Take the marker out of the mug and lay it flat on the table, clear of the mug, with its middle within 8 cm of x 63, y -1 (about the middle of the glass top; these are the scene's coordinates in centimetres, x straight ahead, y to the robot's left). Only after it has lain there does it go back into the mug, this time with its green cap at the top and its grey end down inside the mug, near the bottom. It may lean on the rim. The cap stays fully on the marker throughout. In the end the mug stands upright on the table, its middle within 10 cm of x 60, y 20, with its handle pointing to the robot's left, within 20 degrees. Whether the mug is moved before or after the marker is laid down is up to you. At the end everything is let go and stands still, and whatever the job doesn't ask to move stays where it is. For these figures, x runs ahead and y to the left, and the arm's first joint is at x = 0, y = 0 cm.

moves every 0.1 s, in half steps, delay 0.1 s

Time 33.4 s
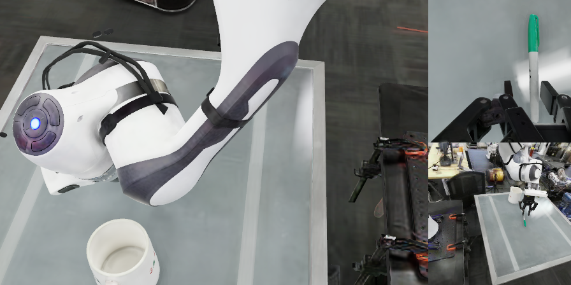C553 R467678368516591539591502458038e556551355

R535470522447498519500
R541480520445496521500
R541488513447496521500
R542490509447496521500
R538492506447496523500
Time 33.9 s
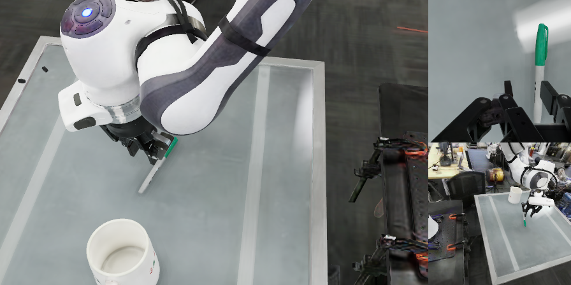C553 R469677374503600507590500456038e564544370

R534490506449496523500
R532490506453494523500
R528490504465494518500
R522492499467494516500
R516496495467496516500
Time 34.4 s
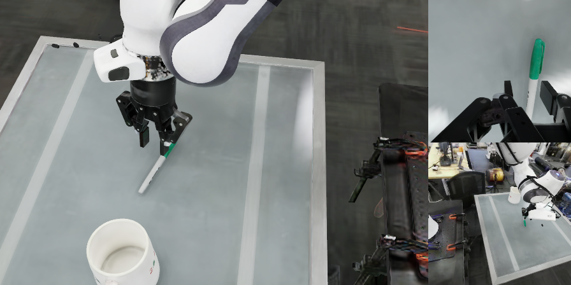C553 R473676378491598481590499456038e572543385

R512498493467496518500
R512502497469496516500
R510504499473496516500
R506504494481496513500
R505502488487496509500
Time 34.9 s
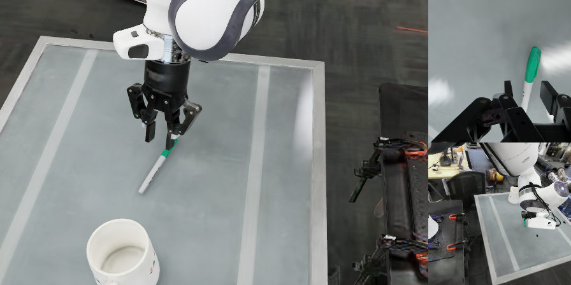C553 R474676380484592465590499457038e577545394

R503500482494496506500
R501498480496496504500
R501496482496496504500
R503498486
R505500490
